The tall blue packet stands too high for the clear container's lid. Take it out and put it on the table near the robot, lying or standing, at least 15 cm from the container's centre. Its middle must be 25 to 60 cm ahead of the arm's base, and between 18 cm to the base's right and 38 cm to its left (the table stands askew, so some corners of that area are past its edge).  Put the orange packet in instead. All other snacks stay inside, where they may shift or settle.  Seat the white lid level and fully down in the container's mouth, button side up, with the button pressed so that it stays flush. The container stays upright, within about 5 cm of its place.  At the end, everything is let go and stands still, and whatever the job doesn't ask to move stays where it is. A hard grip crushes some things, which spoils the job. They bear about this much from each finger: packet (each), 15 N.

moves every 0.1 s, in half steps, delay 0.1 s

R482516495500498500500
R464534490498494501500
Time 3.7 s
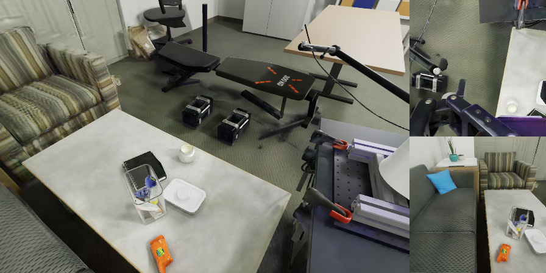C541 R576521403517598510454517413087e650444312

R427568481497488502500
R395596472494482502500
R371620466494478502500
R360632464491476501500
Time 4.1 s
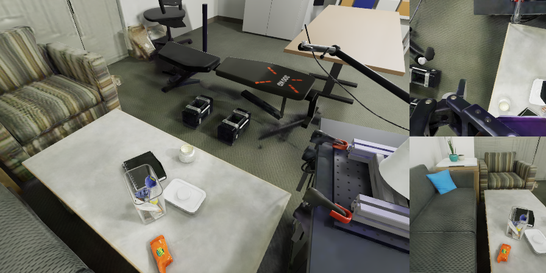C541 R564532399515598510462515409087e644442318

R357638463491472501500
R357638466489472502500
R357636466489468502500
R356634469487464502500
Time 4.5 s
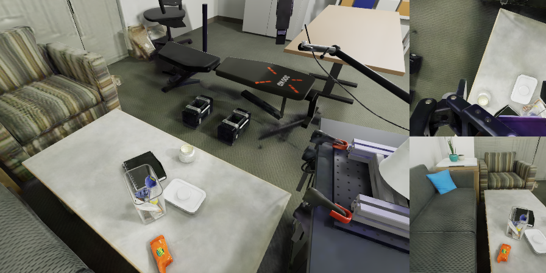C541 R543552393512599507475510404087e628438329

R353632471487462502500
R349630476487460502500
R345632477488460501500
R343636478489460502500
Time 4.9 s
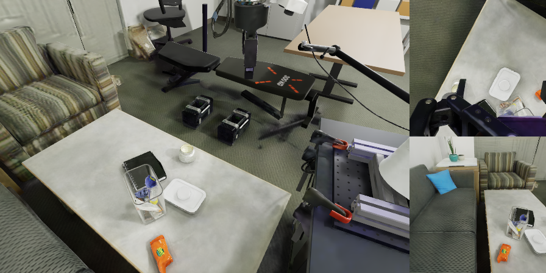C541 R524571386510599503494504400087e605439338

R342638476488458503500
R342638476488458503500
R342638476488458503500
R340638477488460503500
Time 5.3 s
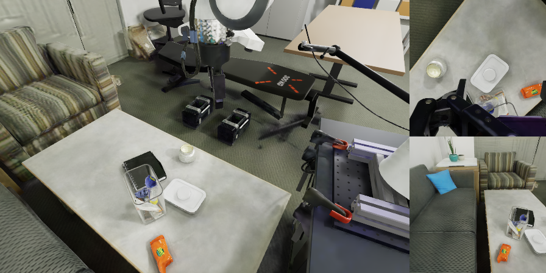C541 R503590381508600499515498401087e580449344

R337638477489460505500
R336640475489462505500
R336640475487464506500
R335642476487466506500
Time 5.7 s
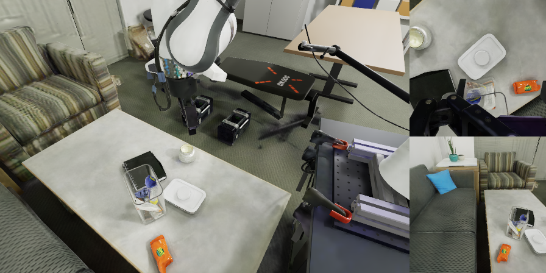C541 R483610375508600496534494406087e561466349

R339638478487468506500
R344636479488472503500
R361620483489476502500
R376604487491480501500
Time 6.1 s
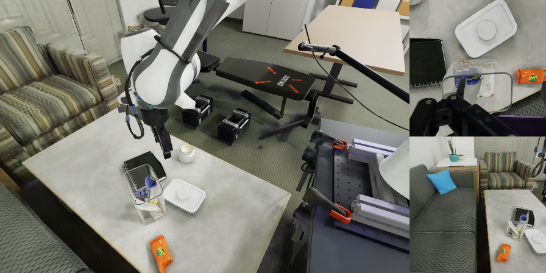C541 R462629370506599492547490413087e547488352

R402578494494484502500
R422556499496488501500
R449530503500490500500
R467512505500492500500
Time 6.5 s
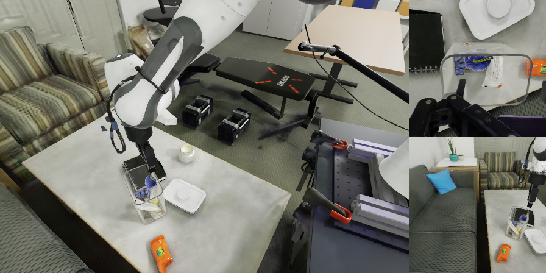C541 R451640368506599489552488415087e542504352

R479500504502494499500
R488494503
R492492503
R497494502
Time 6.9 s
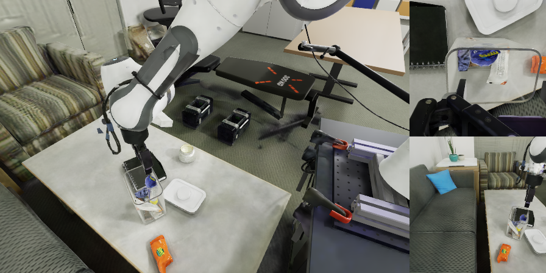C541 R449641368506599489553488416087e541508352

R498496501
hold
hold
hold
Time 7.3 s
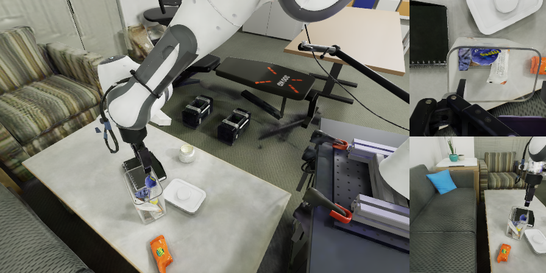C541 R449640369506599490554488417087e541509352

hold
hold
hold
hold
R500520507500502500472
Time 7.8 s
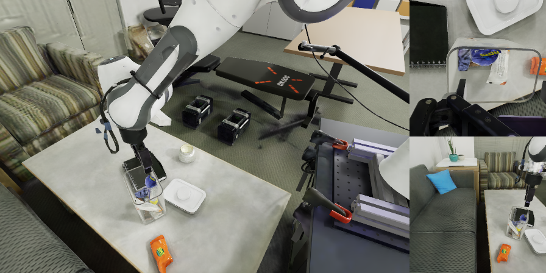C541 R449641369507599490554488417087e541510352

R501544512500504500472
R503570515500506500475
R503592519500510500486
R501596519498510501500
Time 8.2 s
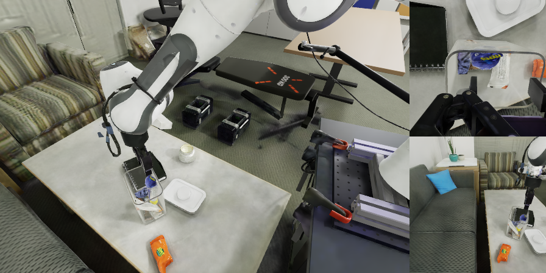C541 R450647369508599490554487417059e541515352

R495592518499508503500
R492582513501508504500
R488574508501506504500
R488558503501506504500
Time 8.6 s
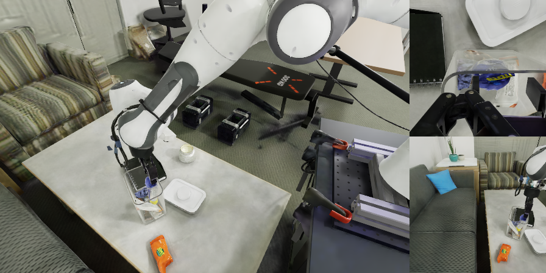C541 R452660370508599489552486416059e541526353

R487546502501504504500
R487528502
R488514501
R488504501501504502473
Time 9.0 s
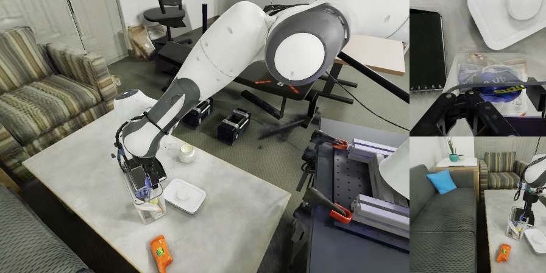C541 R451666371507599489552487415059e542533352

R492500498501504502473
R494500499500504500477
R497500499500504500487
R498476497
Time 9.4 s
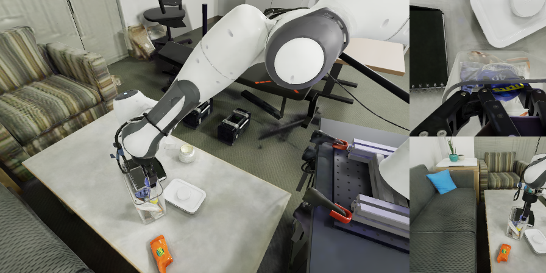C541 R450666371506599490552488415033e542534352

R497452495
R497416492
R502382489
R513342484
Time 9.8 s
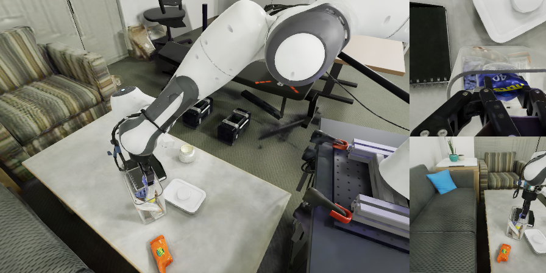C541 R447660371505599490551489415033e542528352

R525312481
R544304475
R562304473
R605344466504498488500
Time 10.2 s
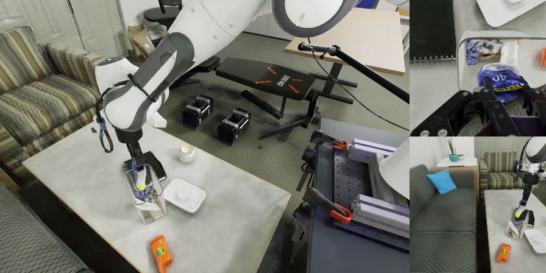C541 R444635369503599490551490415033e542508352

R637382461510496479500
R683440454524492464500
R713480448536490454500
R721524448548486446500
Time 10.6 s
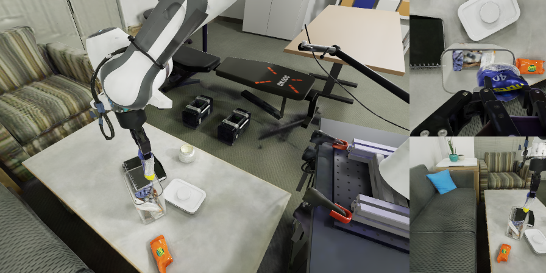C541 R461623364517599499553490416033e544491346

R716550449556484441500
R694578459560482438500
R672600469561480437500
R641624480559482441500
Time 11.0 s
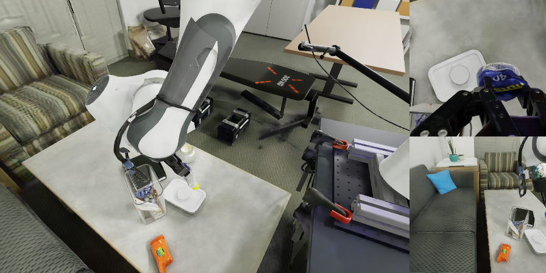C541 R491633355547584528558495419033e542493331

R616644490557482445500
R585638498546484454500
R564628503539488464500
R541596507528492477500
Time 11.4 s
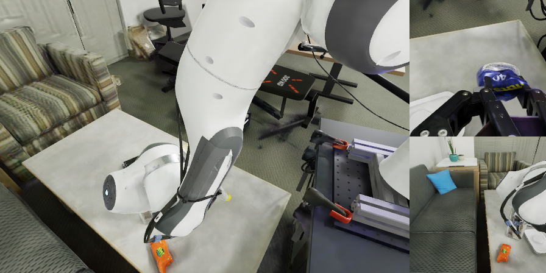C541 R509653351563559551564498423033e539514318

R523568509520494484500
R504534509512496492500
R494510509507498496500
R492496506
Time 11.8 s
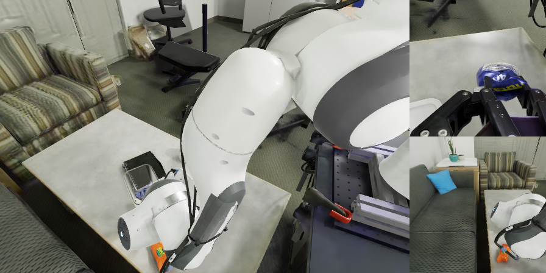C541 R513662351565551557566499425033e539529315

R494490506
R501492504
R503496505
R505498504
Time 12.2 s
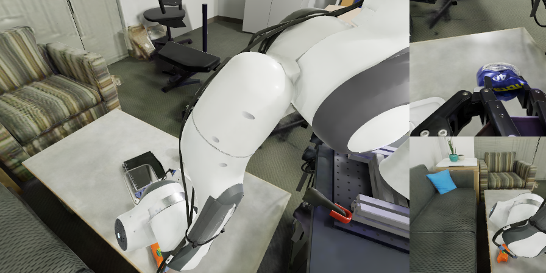C541 R512662352565550557566500425033e539531315

R504498502
hold
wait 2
R496520491499494498500
R489540481499488498500
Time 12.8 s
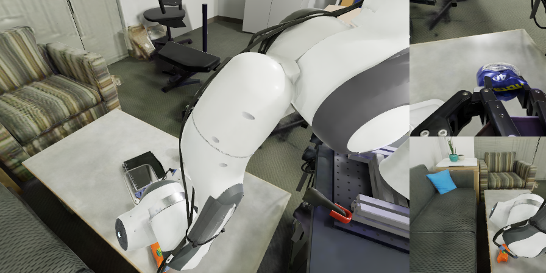C541 R512662352565550557566500425033e540532314

R480566470500480500500
R474584462500472500500
R470594460500468500500
R468600459500466500500
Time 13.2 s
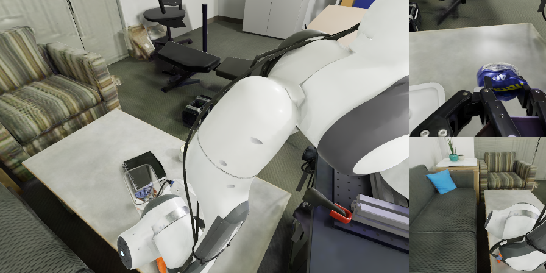C541 R510669348559550563573500432033e542539312

R468592463498470501500
R472580468494472506500
R479556480494484506500
R483538490493492507500e508528519
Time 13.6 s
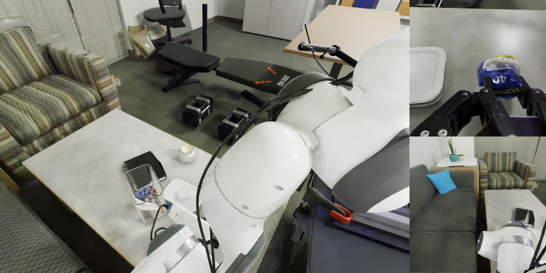C541 R507681342547549574584500446033e547552308

R484526494492498506500e501516523
R488520496492504506500
R492518496492506506500
R495516496494506506500
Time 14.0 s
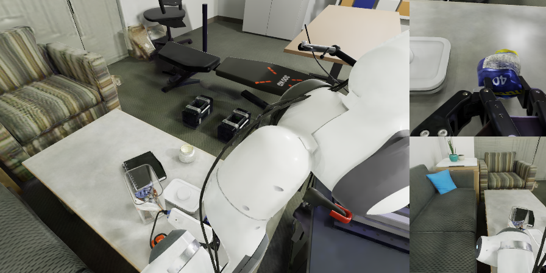C541 R506682342545550574586500449033e548554309

R499514496496504505500
R499514496
R502512496
R502510496
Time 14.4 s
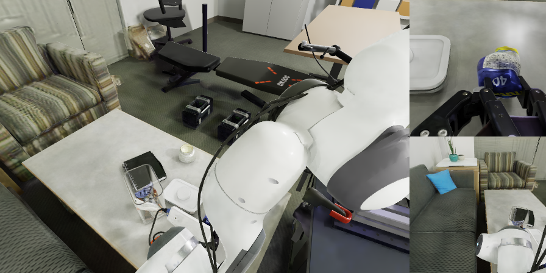C541 R505683342545552573585500447033e548554310

R502506499
hold
hold
R498496501
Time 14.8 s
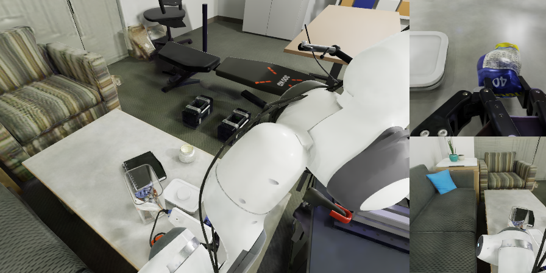C541 R506684341545552572585501447033e548555311

R498496501
R498496501
R498496501
R498496501
R498496501
R498496501
R493504497492500503500
R487514494483500507500
R489512495484500506500
R499504498489500502500
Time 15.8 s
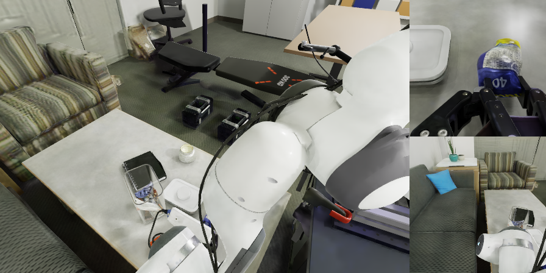C541 R503687341543557570585501447033e548554311

R508496497494500499528
R510494493496498498528
R510492493498498497526
R511490495498500497516
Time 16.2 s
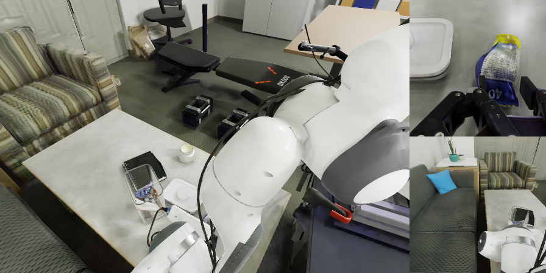C541 R503688341542559569585501447055e547553312

R511488498499500496507
R507492500
R506496501
hold
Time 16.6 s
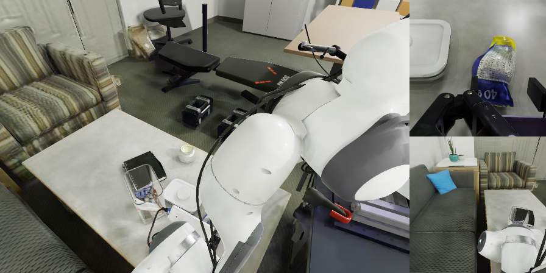C541 R504686340543559569585500447062e546551312

hold
hold
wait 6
R493480493496490501500
R487460485491482501500
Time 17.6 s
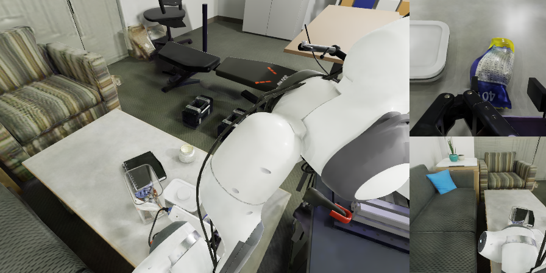C541 R504686341542559569586499448062e545548311

R473430467479462502500
R466400453473446499500
R455398441467434498507
R455406436466428496507
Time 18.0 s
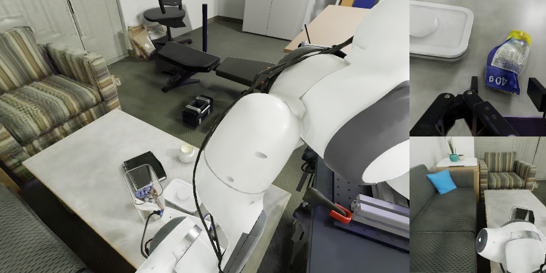C541 R494680335524568569596496471064e542535310

R455436436465426495505
R450462440463424496500
R439484442463424496500
R429494444464426497500
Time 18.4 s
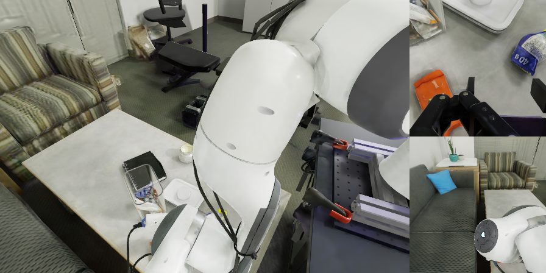C541 R483673323498581559599494512069e540520310

R423500450467434498500
R420500453470440498500
R432500464477456498500
R442500471486468500500
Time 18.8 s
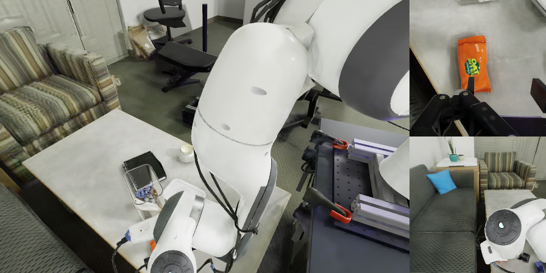C541 R472674315483589542590497543069e539518313

R461502481491482501500
R476506485496490501500
R486510490497494502500
R489512495
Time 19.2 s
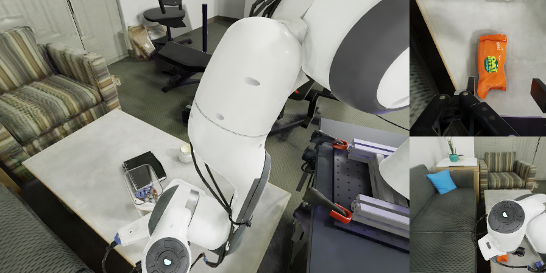C541 R468673313480590538587498550069e538518315

R492512498
R491512501
R491510501
R492508503
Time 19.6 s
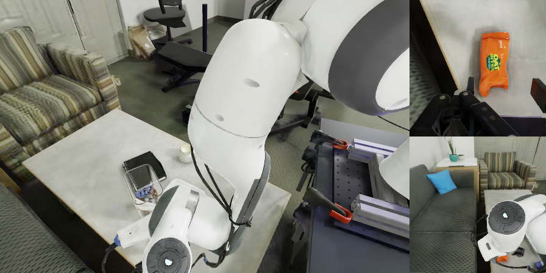C541 R468674313479591537586499551069e538519315

R494504502
R497502502
hold
hold
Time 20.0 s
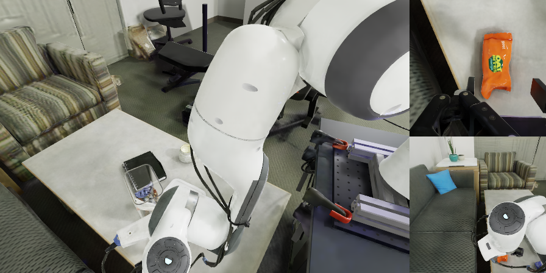C541 R467674313479591536586500551069e538521315

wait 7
R497520507502502499500
R494542513
R492564517502504499500
R491580518
R491584516
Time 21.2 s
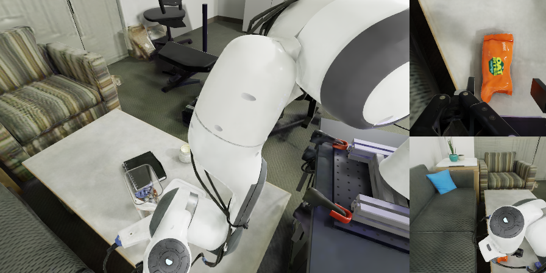C541 R467680314478590537586500551069e539526315

R491582511
R491568508
R491556504
R491536504
